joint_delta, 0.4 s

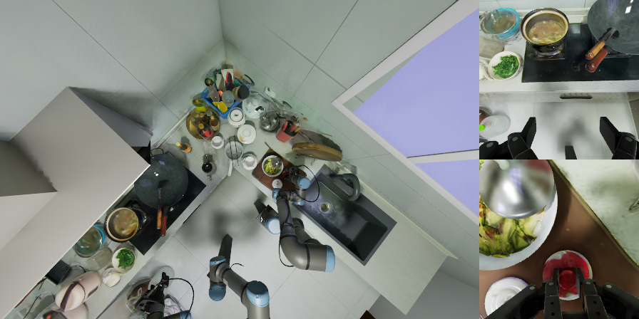R joints -143 -86 -142 -33 95 -24, 136 -669 46, 18 -10 -98, -50 -87 0, 26. L joints -46 -53 -110 -85 73 40, 370 358 413, 48 2 -88, 0 -100 -2, 87. Camera 418 -394 1453, 7 -7 -100, -74 -67 0

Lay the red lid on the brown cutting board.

R500485491524500500474 L500500500500500500501
